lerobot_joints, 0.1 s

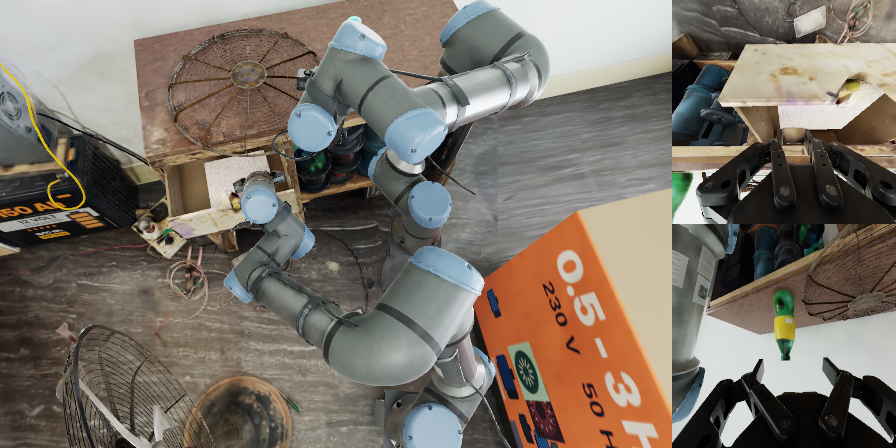R joints -48 -67 -92 -163 54 -26, 263 -432 851, -7 -86 -50, 100 -8 0, 88. L joints -123 -116 -100 -18 66 -152, 478 -331 545, 24 -64 -73, 94 34 0, 34. Camera 213 202 1499, 3 -39 -92, -100 -9 0
{"right_j1.pos": -48.1, "right_j2.pos": -66.6, "right_j3.pos": -91.6, "right_j4.pos": -163.4, "right_j5.pos": 53.5, "right_j6.pos": -26.5, "right_grip.pos": 100, "left_j1.pos": -123.3, "left_j2.pos": -115.8, "left_j3.pos": -99.5, "left_j4.pos": -18.0, "left_j5.pos": 66.2, "left_j6.pos": -152.5, "left_grip.pos": 39}

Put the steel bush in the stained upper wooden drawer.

{"right_j1.pos": -48.1, "right_j2.pos": -66.6, "right_j3.pos": -91.6, "right_j4.pos": -163.4, "right_j5.pos": 53.5, "right_j6.pos": -26.5, "right_grip.pos": 100, "left_j1.pos": -125.1, "left_j2.pos": -121.4, "left_j3.pos": -95.1, "left_j4.pos": -16.3, "left_j5.pos": 67.3, "left_j6.pos": -154.1, "left_grip.pos": 0}
